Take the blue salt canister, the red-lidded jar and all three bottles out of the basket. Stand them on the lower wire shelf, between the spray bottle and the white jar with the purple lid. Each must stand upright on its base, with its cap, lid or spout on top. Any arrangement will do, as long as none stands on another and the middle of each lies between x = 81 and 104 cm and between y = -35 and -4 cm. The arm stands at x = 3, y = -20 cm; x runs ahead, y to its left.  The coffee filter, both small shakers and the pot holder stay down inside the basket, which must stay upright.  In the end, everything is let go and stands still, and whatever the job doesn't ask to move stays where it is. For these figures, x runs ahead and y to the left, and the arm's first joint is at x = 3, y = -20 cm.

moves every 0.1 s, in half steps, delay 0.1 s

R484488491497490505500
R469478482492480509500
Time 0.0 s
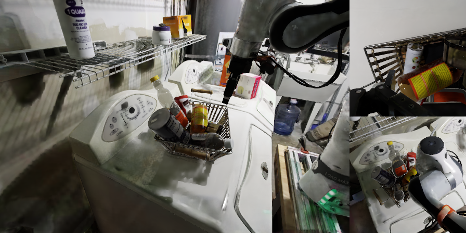C532 R551573393495599514459511410085e662479338

R444466470489468515500
R425456461486460520500
R438464471490468517500
R432470470489464519500
R424476468488460521500
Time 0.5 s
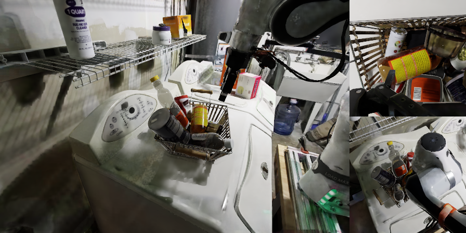C532 R543568387485599508474503403085e662479340

R436482475490468517500
R429486471492466518500
R421490466492462521500
R433492473493468519500
R426496469492466521500
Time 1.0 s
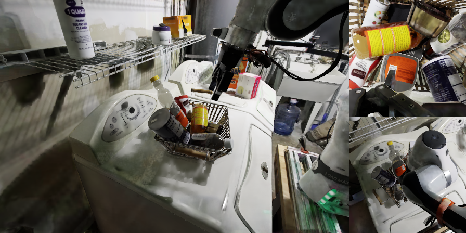C532 R532566381473596498495497400085e660478345

R420498467493464524500
R432498474495470520500
R426506471497468521500
R420512470497464526500
R433508475499470522500
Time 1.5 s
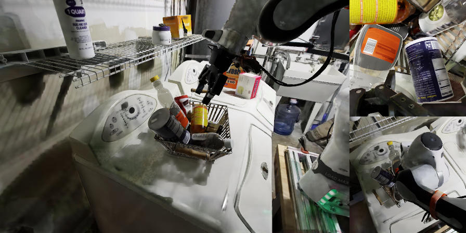C532 R521566374462592489515494401085e655477349

R432518477500470523500
R433522480500470523500
R438522480500472523500
R445528487502478517500
R454526492502484513500
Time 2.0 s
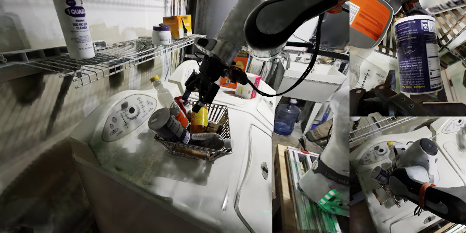C532 R511571368453586480533496406085e648477353

R459522495503490511500
R463518497501492510500
R466514499502494508500
R469512501502494508500
R471508502503494506500
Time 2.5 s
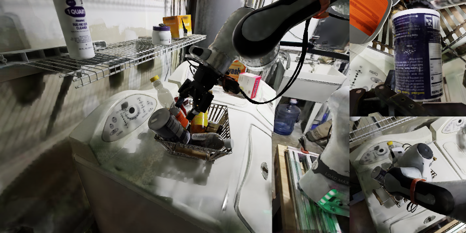C532 R506576366450584477538498408085e641477354

R474508501503494506500
R474508501501496505500
R476504502501496505500
R479500504501498505500
R483498506
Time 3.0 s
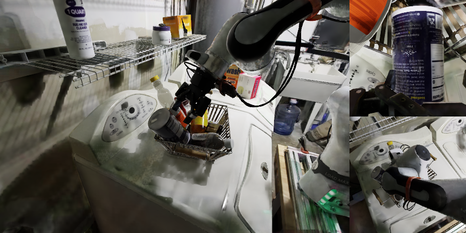C532 R504579365450583476540498408085e638477354

R484494507
R487494506
R487494506
R488494505
R491498504
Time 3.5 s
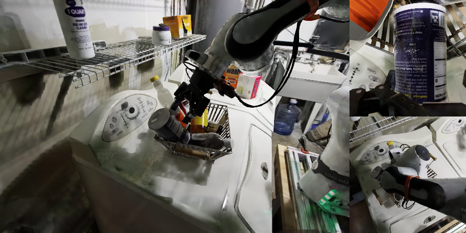C532 R503578365449583477541499409085e637477354

R495500501
hold
hold
hold
hold
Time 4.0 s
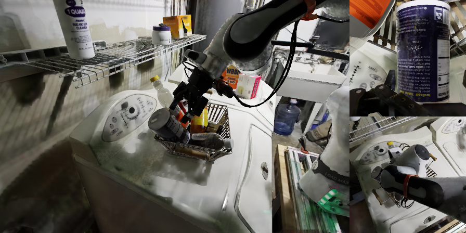C532 R502578366448582477541500409085e636477354

hold
R492510498
R481520496
R475528495
R472534496
R473534494
R475532495
